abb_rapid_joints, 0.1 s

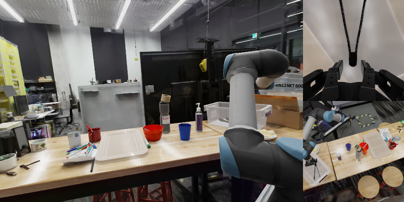R joints -249 -46 61 -105 -90 -38, 398 -676 83, -1 1 -100, -52 -85 0, 36. Camera -25 535 382, 76 -63 -13, -64 -76 -6
MoveAbsJ [-249.3,-45.7,60.9,-104.8,-90.3,-37.8], vmax, fine, tool0;
g_MoveTo 35.9;

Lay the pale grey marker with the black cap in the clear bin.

MoveAbsJ [-248.1,-49.8,56.8,-97.3,-89.8,-33.5], vmax, fine, tool0;
g_MoveTo 36.0;
